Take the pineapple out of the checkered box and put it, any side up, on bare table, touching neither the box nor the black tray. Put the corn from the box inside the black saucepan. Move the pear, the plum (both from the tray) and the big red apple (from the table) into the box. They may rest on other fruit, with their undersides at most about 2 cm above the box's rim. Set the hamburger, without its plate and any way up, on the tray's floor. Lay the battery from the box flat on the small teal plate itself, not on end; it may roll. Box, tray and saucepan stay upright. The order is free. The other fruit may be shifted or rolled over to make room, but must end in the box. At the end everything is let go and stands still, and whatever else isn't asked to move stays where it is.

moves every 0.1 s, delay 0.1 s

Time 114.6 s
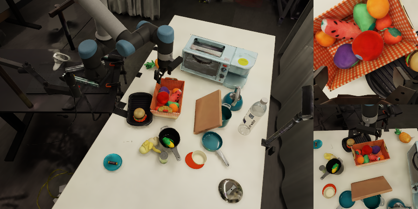C553 R511706448501600500436501423084

hold
hold
hold
hold
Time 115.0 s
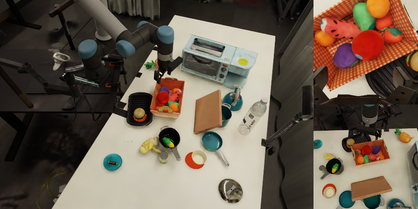C553 R511706448500600500436501423084

hold
hold
hold
hold
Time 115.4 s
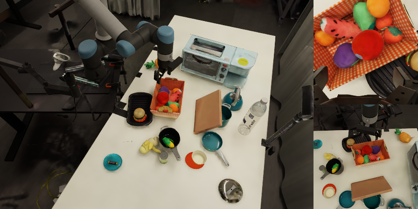C553 R511706448500600501436501423084

hold
hold
hold
hold
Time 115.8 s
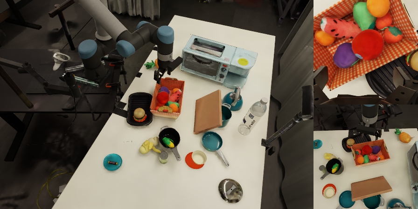C553 R511706448500600501436501423084

hold
hold
hold
hold
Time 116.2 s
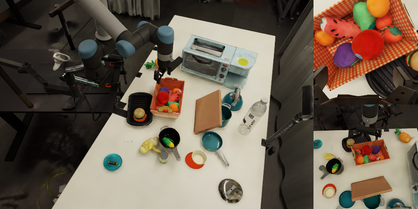C553 R511706448500600501436501423084

done
